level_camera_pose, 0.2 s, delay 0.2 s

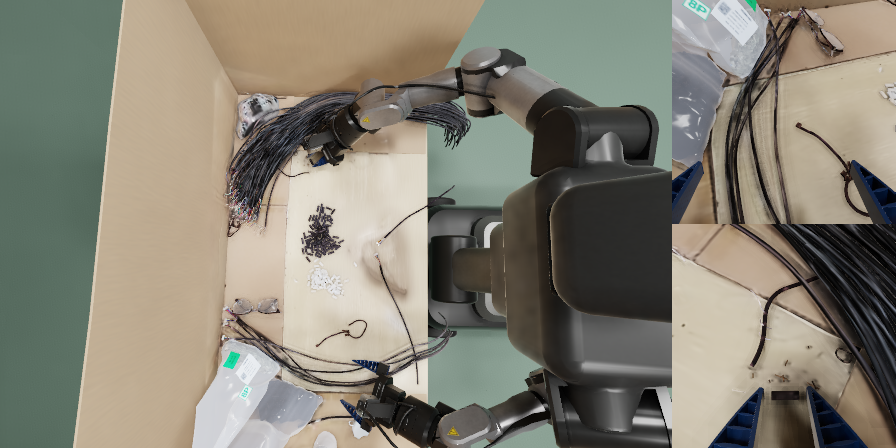R -56 1079 306, -57 77 -30, -47 0 88, 30. L 51 966 -316, -78 57 25, 30 -1 95, 101. Camera 1096, 1 100 10, 100 -1 0
R486770326443577470453500588030 L513742171422557525530499595101

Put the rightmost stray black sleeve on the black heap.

R485771326443577470453500588030
